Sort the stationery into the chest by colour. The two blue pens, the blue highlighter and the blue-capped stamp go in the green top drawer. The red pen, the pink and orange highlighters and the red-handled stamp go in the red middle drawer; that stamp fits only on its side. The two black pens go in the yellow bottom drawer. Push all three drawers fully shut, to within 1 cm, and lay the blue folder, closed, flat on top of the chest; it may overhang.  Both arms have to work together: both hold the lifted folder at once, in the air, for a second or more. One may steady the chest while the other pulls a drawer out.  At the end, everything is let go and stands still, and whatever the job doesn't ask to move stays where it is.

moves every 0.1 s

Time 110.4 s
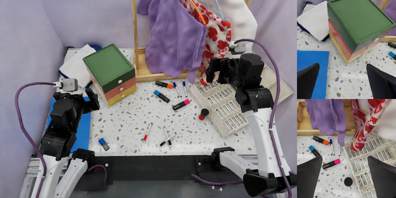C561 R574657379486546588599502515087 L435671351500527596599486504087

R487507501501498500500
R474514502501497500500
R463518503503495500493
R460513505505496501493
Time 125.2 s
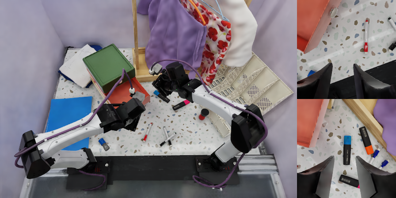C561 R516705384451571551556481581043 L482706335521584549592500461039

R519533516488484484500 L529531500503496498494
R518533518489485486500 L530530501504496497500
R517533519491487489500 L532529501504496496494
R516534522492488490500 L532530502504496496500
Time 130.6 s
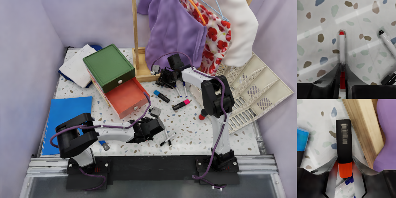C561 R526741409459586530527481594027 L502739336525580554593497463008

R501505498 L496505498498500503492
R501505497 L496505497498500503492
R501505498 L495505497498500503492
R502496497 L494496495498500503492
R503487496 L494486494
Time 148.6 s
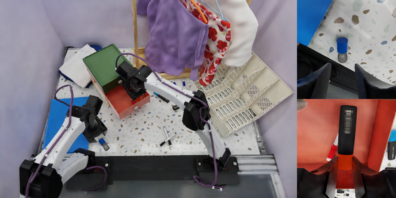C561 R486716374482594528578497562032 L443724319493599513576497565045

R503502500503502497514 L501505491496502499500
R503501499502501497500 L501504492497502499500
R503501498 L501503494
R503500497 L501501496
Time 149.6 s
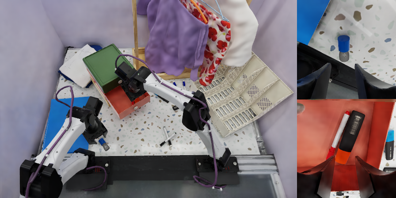C561 R487716375484594532579493561040 L443725317494599511577497563045

R501500497
R501500497
R501500498
R501500498
R501500498
R501500498
R501500498
R501500498
R501500498
R501500498
R501485498501500502500 L503509504501501499500
R501470499502500504500 L506518508503503497500
R500467500503500505500 L506519508503503497500
R500455502506502508500 L506520511504503497500
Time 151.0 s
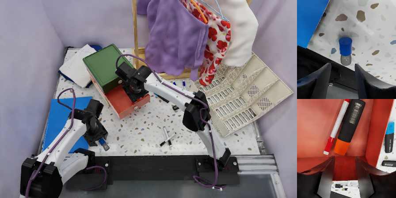C561 R490715371488596527578492562040 L443730316495599510578498562045

R499444506510504511500 L505519512504502498500
R496442510512505513500 L504516511504501498500
R505445508512510512500 L503517510503501499500
R515453505512515510500 L503518511504500499500
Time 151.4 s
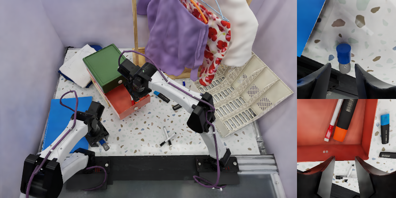C561 R493705368486595528580494560040 L443735316495599510579497562045

R524465504512520507500 L502518508503500499500
R530473504512523506500 L501516506502500499500
R527482510514525507500 L501510507
R524489514515527508500 L502508507502500499500
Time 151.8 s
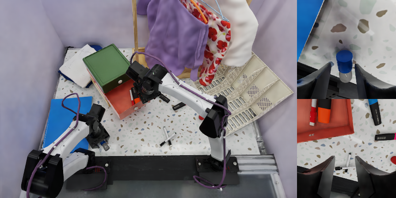C561 R506701362495595532588490545040 L443740316495599510579498561045

R520495520517529510500 L501505505501500500500
R516497526519530512500 L501503503500500500500
R515498530521531514500 L501501503
R514497531522532514500 L501501503
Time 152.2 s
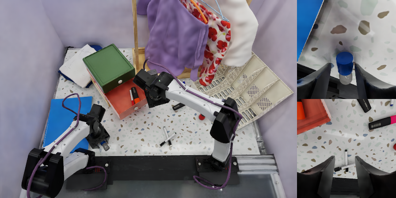C561 R516706360504593537596486524040 L443740315495599509579498561045

R515496533523532514500 L501501503
R516496534523533514500 L501501503
R518498534522533513500 L501501504501500500460
R519499534522533512500 L501501503500500500460
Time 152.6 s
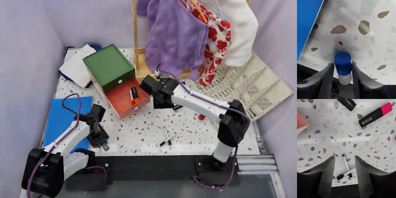C561 R525710361512589543599487498040 L443740315495599509579498561030

R519499534521533511500 L501501504501500500467
R519501534521533510500 L501500503501500500473
R520502534520533509500 L500500503501500500473
R521503533519533508500 L501500503501500499473
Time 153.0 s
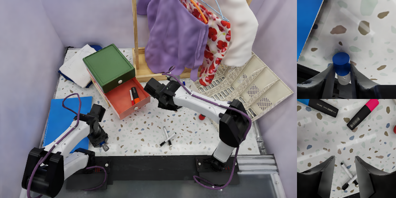C561 R533715363523586545595490472040 L443740315495599509579498561027

R522505534518532506500 L501500503
R523508533516532504500 L501500503
R525513531513532501505 L501491503
R527519529511532499505 L501481502
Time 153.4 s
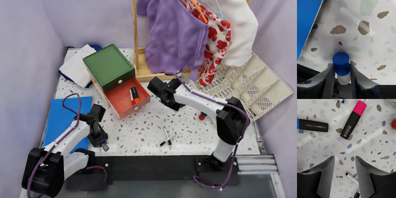C561 R540718366534584543584494446043 L443740316495599509579498561027

R524516527511529499500 L501469502
R520510527512524500500 L501460502
R514504526512519500500 L500459498
R511501526512516500500 L499465492
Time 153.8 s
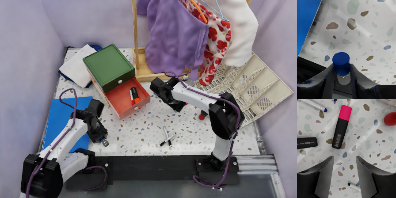C561 R546724367544583535571492431044 L444731319497599514579494561027

R509501526511513500500 L498472489496500501490
R506498526511510500500 L498480489496500501490
R507498527511510500500 L498486491497499501490
R507498527511511500500 L499490493
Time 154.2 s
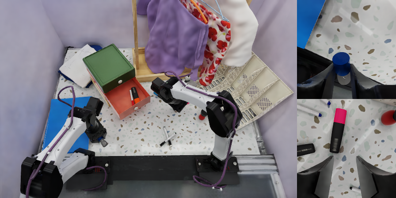C561 R548725367547582532566491425044 L444727317496599511579497561027

R508500527511511500500 L499491495
R509501526510511499500 L500491497
R509501526510511499500 L500491498
R509501526510511499500 L500493499
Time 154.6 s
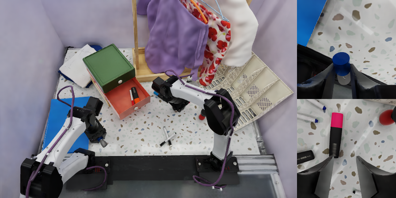C561 R551727368550582528559491420044 L443726317496599511579497561027

R508500525510510499500 L500496498
R506498524510507499500 L500499498
R503496524510505500500
R502496524510504500500
